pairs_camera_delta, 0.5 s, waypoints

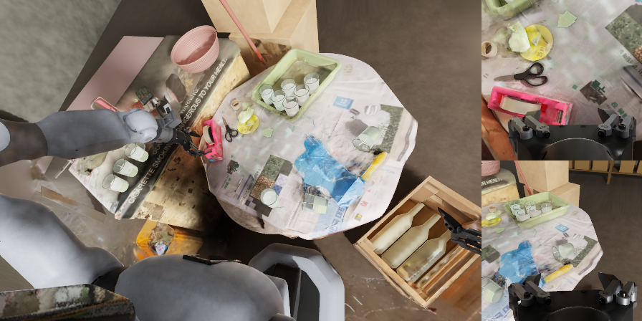R 453 87 427, 8 -47 88, 92 -31 -25, 90. L -161 -65 899, 50 15 85, 39 84 -38, 89. Camera 868, -37 -39 -84

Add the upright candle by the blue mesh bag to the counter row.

L: position x=+184 y=+127 z=-55 rotation rx=+3.2 ry=+13.9 rz=+18.6 grip=+1
